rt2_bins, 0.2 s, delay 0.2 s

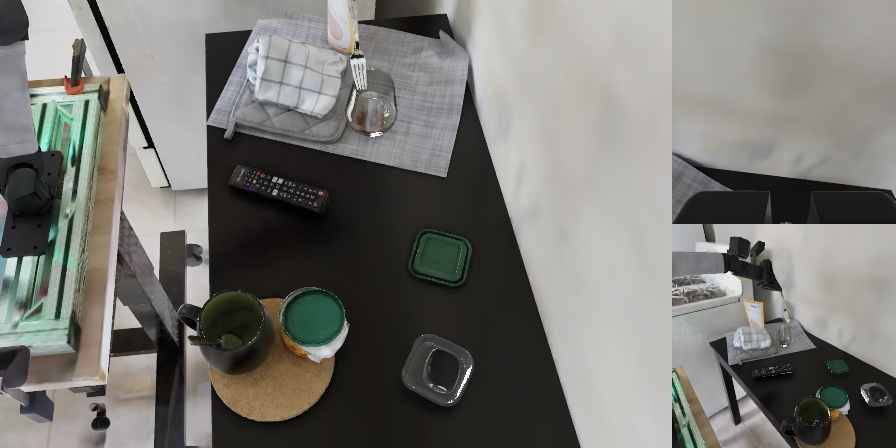R 523 119 310, 93 -23 -30, -9 -91 41, 1. Camera 448 -585 880, 4 51 -86, 100 -8 0

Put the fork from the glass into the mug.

0 118 107 128 135 132 123 255
